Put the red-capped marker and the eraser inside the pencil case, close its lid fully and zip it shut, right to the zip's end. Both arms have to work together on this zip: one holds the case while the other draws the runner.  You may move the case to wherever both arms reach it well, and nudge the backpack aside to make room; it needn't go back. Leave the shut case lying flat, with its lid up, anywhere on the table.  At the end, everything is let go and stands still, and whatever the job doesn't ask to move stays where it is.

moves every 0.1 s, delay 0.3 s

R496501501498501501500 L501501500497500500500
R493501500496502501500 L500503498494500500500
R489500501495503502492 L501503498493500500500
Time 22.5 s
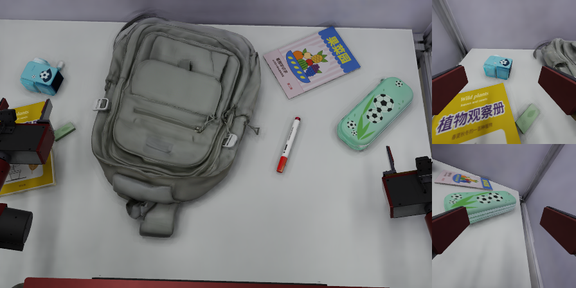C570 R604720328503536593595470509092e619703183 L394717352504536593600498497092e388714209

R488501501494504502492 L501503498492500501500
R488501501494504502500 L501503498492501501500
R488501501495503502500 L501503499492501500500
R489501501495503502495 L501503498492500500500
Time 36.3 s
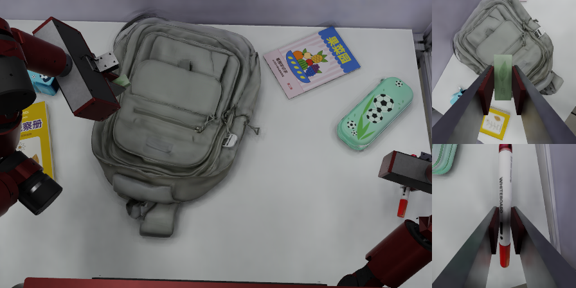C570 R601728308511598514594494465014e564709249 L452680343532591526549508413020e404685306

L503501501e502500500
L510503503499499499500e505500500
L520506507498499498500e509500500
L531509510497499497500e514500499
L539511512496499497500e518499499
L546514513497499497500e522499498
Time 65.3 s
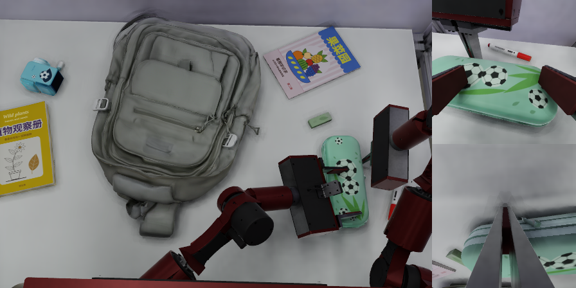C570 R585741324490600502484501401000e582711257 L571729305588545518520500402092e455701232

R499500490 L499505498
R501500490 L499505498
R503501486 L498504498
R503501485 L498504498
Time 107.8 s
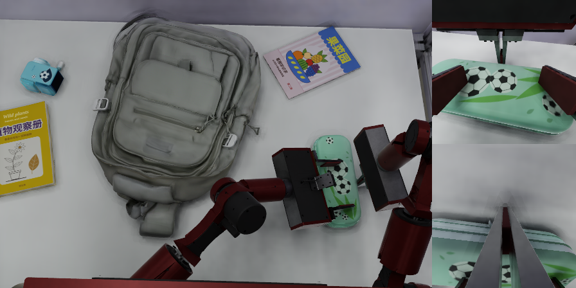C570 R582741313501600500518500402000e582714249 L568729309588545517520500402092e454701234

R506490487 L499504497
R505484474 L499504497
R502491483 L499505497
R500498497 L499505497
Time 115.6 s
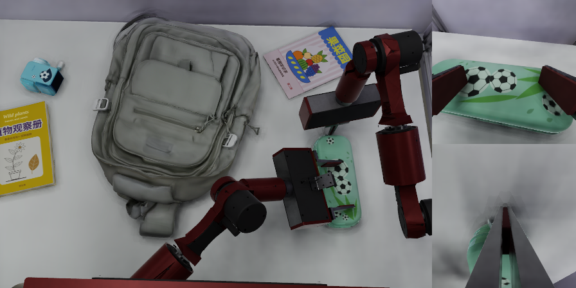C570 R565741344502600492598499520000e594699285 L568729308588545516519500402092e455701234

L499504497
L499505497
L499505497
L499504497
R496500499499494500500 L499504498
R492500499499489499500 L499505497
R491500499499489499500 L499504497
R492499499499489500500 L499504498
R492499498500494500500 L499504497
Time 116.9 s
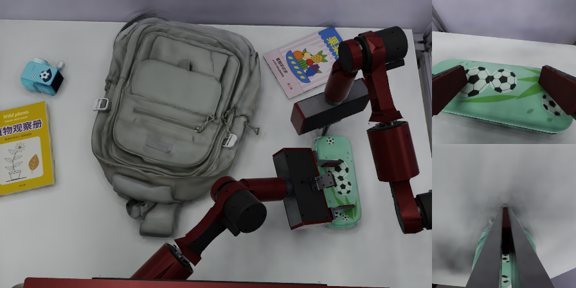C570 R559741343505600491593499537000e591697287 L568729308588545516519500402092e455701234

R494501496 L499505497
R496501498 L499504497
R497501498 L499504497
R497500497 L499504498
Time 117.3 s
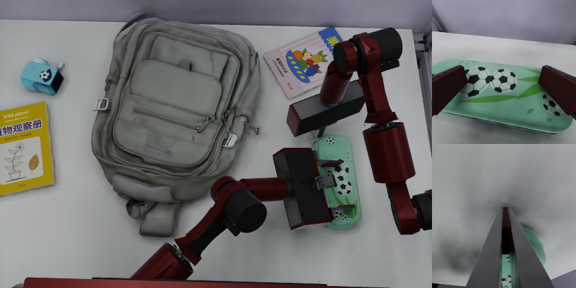C570 R557741342505599491593499537000e590698286 L568729308588545516519500402092e455701234

R497500497 L499504498
R497500497499500499500 L498505497
R498500499 L499505497
R498500499 L499504497
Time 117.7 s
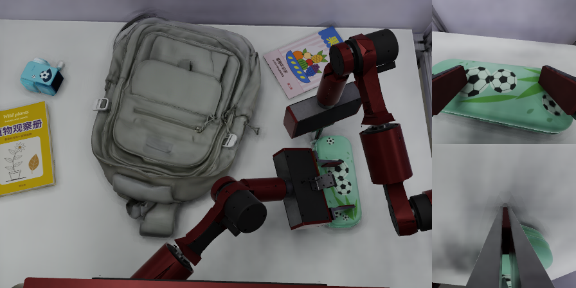C570 R556741341505599491593499537000e589698286 L568729308588545516519500402092e455701234

R498500498 L498504498
R498500498 L499505498
R498500498 L499505497
R498500498499500500500 L499504497
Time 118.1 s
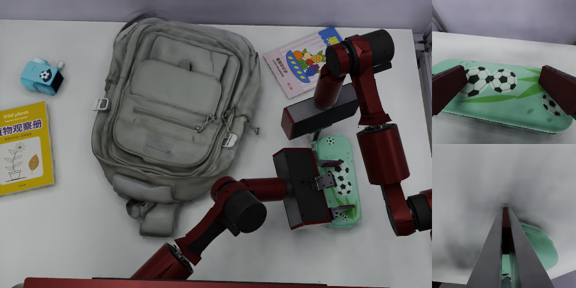C570 R555741340505599490593499537000e588698286 L568729308588545516519500402092e455701234

R498500498 L499504498
R498500498 L499504498
R498500497 L499504497
R498500497 L499505497
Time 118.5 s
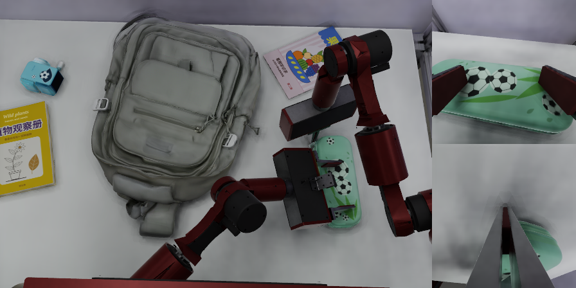C570 R554741339505599489593499537000e587698286 L568729308588545516519500402092e455701234

R499500497 L499505498
R499500497 L499504498
R499500497 L498504497
R500500498 L498504497
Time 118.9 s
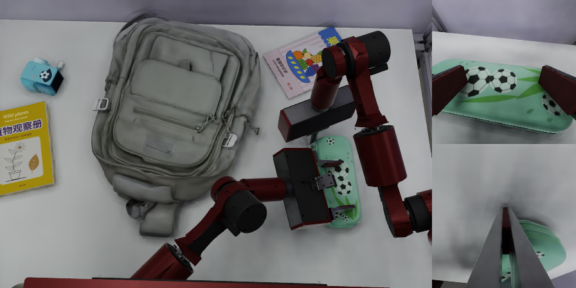C570 R553741339505599489593499537000e587698285 L568729308588545516518500402092e455701234

L499505498
L499505498
L499504498
L499504498
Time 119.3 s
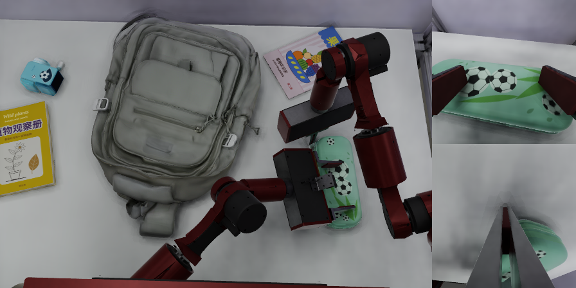C570 R553741338505599490593499537000e586698286 L568729308588545516518500402092e455701234

L498505498
L498505498
L499504498
R499495504 L499504498
R497489508 L499504498
R497478504 L499504498
R499469501 L498505498
R499477499500504500537 L498505498
R499488499499510500537 L499504498
R499491498499511500540 L499504498
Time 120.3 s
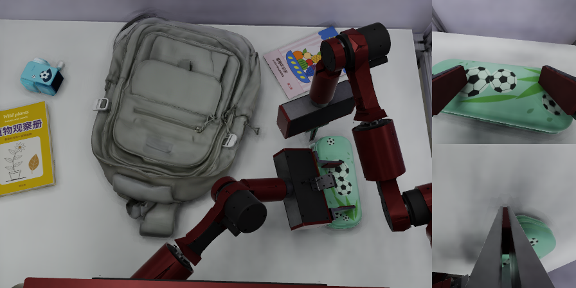C570 R552733339506599488593499537000e585696288 L568729308588545516518500402092e455701234

R500492498500511499536 L498504498
R500496499500506500518 L498504498
L499505498
L499504498
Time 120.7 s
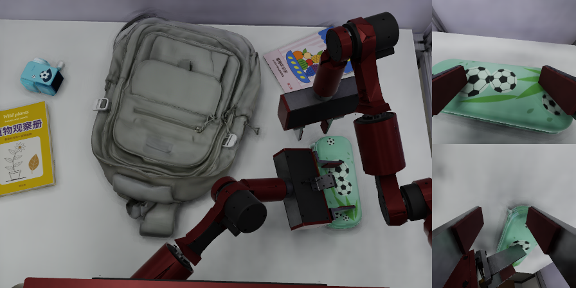C570 R551728338504599487597499524063e584694290 L568729308588545516518500402092e455701234

L499504498
L498505498
L498504498
L499504498
L499505498
R505487503500500500507 L502489501
R510475506500500500507 L505474503
R512471509500500500507 L494468502
R512471508500500500506 L481465501
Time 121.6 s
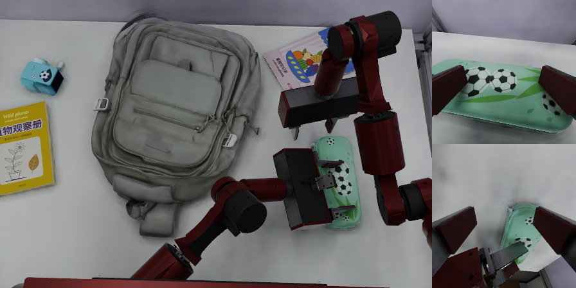C570 R552727338503599486598499521076e583693291 L568729308587546516518499402092e455700234

R511471508500500500508 L477466501
R511471508500500500507 L477467500
R507484505 L488482500
R502496502 L498497500
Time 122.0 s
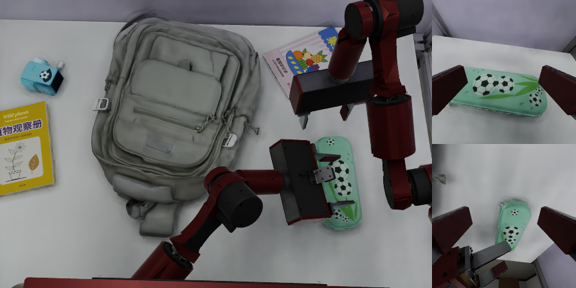C570 R556715341503599486598500521088e585688296 L563717308587548515518498402092e457699233

hold
hold
hold
hold
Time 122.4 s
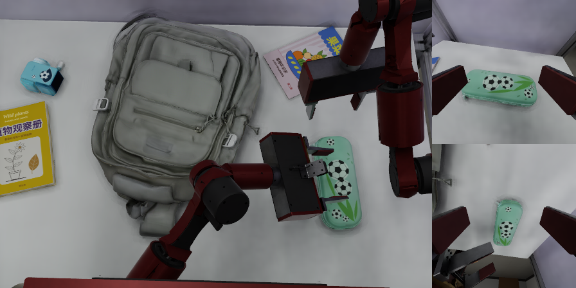C570 R559708343503599487598500521091e586684300 L559710308587547515518498402092e457699233

hold
hold
hold
hold
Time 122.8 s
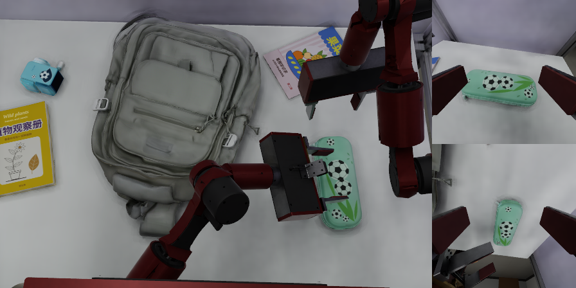C570 R559708343503599487598500521091e586684300 L559710308587547515518498402092e457699233

hold
hold
hold
hold
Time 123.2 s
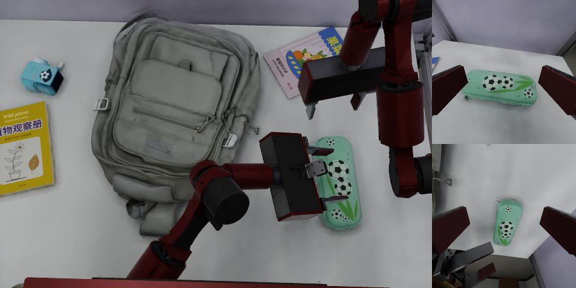C570 R559708343503599487598500521091e586684300 L559710308587547515518498402092e457699233

hold
hold
hold
hold
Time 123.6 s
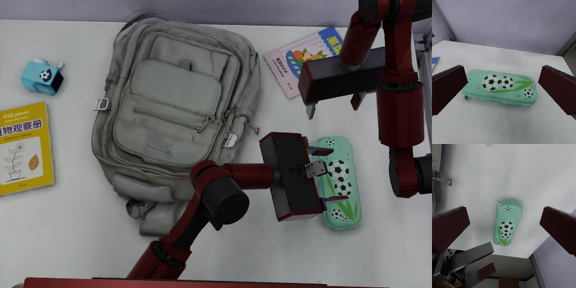C570 R559708343503599487598500521091e586684300 L559710308587547515518498402092e457699233

done
